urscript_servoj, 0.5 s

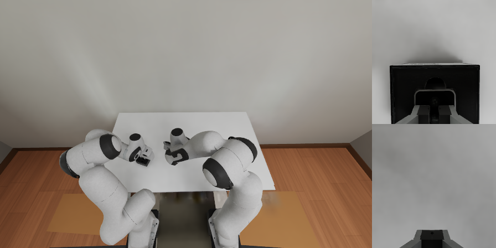R joints 34 14 1 -137 1 150 100, 408 46 153, -1 1 -100, -34 -94 -1, 0. L joints 44 27 -27 -143 44 161 42, 433 322 54, -2 1 -100, -34 -94 0, 9. Camera -104 16 1154, 62 -3 -78, -2 -100 2
servoj([0.6016, 0.2374, 0.0237, -2.3866, 0.0161, 2.6208, 1.7490]) # right
rq_move(255) # right
servoj([0.7722, 0.4767, -0.4778, -2.4910, 0.7703, 2.8110, 0.7295]) # left
rq_move(226) # left

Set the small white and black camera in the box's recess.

rq_move(59) # right
servoj([0.9202, 0.3508, -0.6505, -2.5523, 0.6082, 2.7483, 0.8576]) # left
rq_move(58) # left
